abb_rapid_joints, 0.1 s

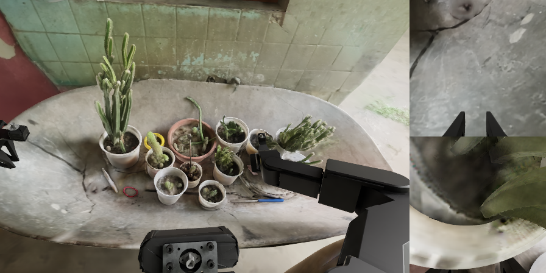R joints -61 47 92 -98 -72 -61 48, 479 -320 28, 43 -26 -87, -9 -96 25, 37. L joints 116 -71 -119 82 83 -79 -64, 368 416 251, 1 -18 -98, -100 -2 0, 17. Camera 46 8 720, 64 -12 -76, -9 -99 8
T_ROB_R: MoveAbsJ [-61.3,47.2,92.5,-98.3,-72.2,-61.3,48.4], vmax, fine, tool0;
T_ROB_R: g_MoveTo 37.3;
T_ROB_L: MoveAbsJ [115.9,-71.1,-118.6,81.8,83.5,-79.4,-64.3], vmax, fine, tool0;
T_ROB_L: g_MoveTo 17.0;

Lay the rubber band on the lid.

T_ROB_R: MoveAbsJ [-63.7,48.2,93.8,-103.3,-71.2,-64.7,51.3], vmax, fine, tool0;
T_ROB_R: g_MoveTo 38.0;
T_ROB_L: g_MoveTo 18.2;
